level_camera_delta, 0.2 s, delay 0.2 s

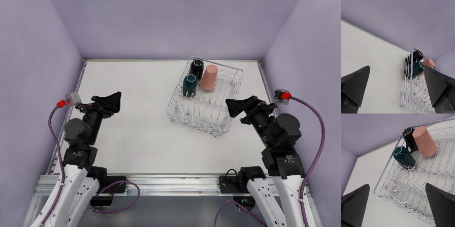R 249 555 354, -24 11 96, 82 55 14, 88. L -232 576 396, 13 -10 99, 76 -63 -16, 88. Camera 855, 0 87 49, 100 0 0

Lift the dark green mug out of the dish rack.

R478517536493496487500
